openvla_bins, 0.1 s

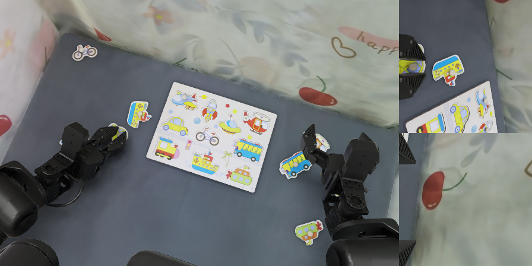R 317 -12 907, 14 -65 75, 98 17 -3, 108. L -214 4 1021, 38 -41 83, 84 53 -13, 19. Camera 1015, 0 -24 -97

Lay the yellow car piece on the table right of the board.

128 128 128 128 128 128 255 128 128 128 128 128 128 0
